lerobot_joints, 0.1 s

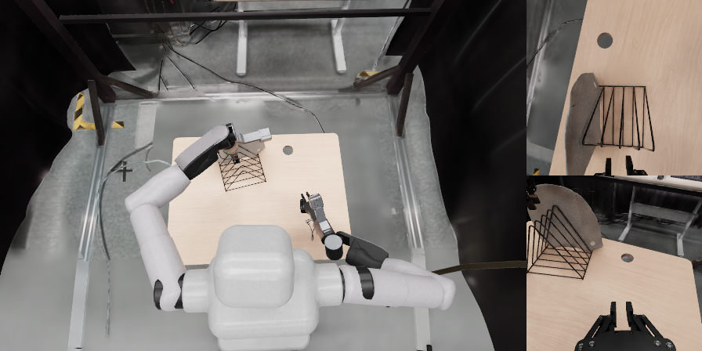R joints -21 69 -41 -126 43 -5 -37, 343 -187 162, 85 25 -46, 31 -95 5, 14. L joints -69 27 75 -82 7 66 -74, 501 85 212, 15 -8 -99, -96 -26 -13, 20. Camera -8 6 1379, 34 -2 -94, -4 -100 1
{"right_j1.pos": -20.5, "right_j2.pos": 69.0, "right_j3.pos": -41.2, "right_j4.pos": -126.3, "right_j5.pos": 43.2, "right_j6.pos": -5.1, "right_j7.pos": -37.1, "right_grip.pos": 19, "left_j1.pos": -69.2, "left_j2.pos": 27.1, "left_j3.pos": 75.1, "left_j4.pos": -82.2, "left_j5.pos": 7.5, "left_j6.pos": 65.6, "left_j7.pos": -73.9, "left_grip.pos": 29}

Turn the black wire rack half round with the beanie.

{"right_j1.pos": -22.4, "right_j2.pos": 71.3, "right_j3.pos": -40.5, "right_j4.pos": -128.0, "right_j5.pos": 46.0, "right_j6.pos": -6.1, "right_j7.pos": -38.6, "right_grip.pos": 19, "left_j1.pos": -75.8, "left_j2.pos": 23.4, "left_j3.pos": 83.1, "left_j4.pos": -75.7, "left_j5.pos": -0.5, "left_j6.pos": 63.9, "left_j7.pos": -73.2, "left_grip.pos": 29}
